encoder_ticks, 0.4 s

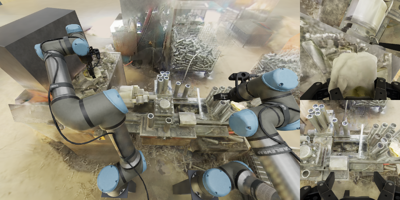R joints -73 -54 -110 -79 83 14, 373 -341 1348, 48 0 -88, 2 -100 1, 88. L joints -59 -112 -55 -102 91 96, 621 500 1308, 0 0 -100, -91 -42 -1, 66. Camera -62 65 1857, 64 1 -77, 3 -100 1
1221,1433,791,1151,2989,2209,88,1378,770,1424,891,3087,3141,66

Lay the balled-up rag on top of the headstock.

1221,1433,791,1151,2989,2209,88,1455,729,1442,918,3076,3385,25
